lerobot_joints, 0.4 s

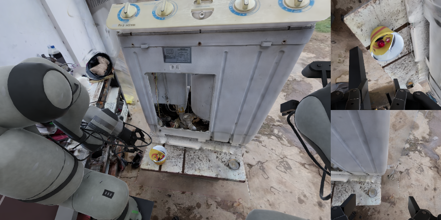R joints -3 -64 -7 -161 -3 127 -8, 351 -334 543, 50 -1 -86, 1 -100 2, 88. L joints -2 -5 21 -163 -52 136 -1, 311 277 220, 7 -58 -81, 90 -32 30, 47. Camera -71 -36 967, 65 25 -72, 24 -96 -12
{"right_j1.pos": -3.3, "right_j2.pos": -64.1, "right_j3.pos": -7.3, "right_j4.pos": -161.3, "right_j5.pos": -3.3, "right_j6.pos": 126.7, "right_j7.pos": -8.5, "right_grip.pos": 100, "left_j1.pos": -1.6, "left_j2.pos": -4.7, "left_j3.pos": 20.9, "left_j4.pos": -163.4, "left_j5.pos": -51.7, "left_j6.pos": 136.3, "left_j7.pos": -1.4, "left_grip.pos": 53}

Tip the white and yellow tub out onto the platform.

{"right_j1.pos": -3.3, "right_j2.pos": -64.1, "right_j3.pos": -7.3, "right_j4.pos": -161.3, "right_j5.pos": -3.3, "right_j6.pos": 126.7, "right_j7.pos": -8.5, "right_grip.pos": 100, "left_j1.pos": -1.2, "left_j2.pos": 11.0, "left_j3.pos": 21.7, "left_j4.pos": -157.8, "left_j5.pos": -64.9, "left_j6.pos": 130.2, "left_j7.pos": 6.3, "left_grip.pos": 54}
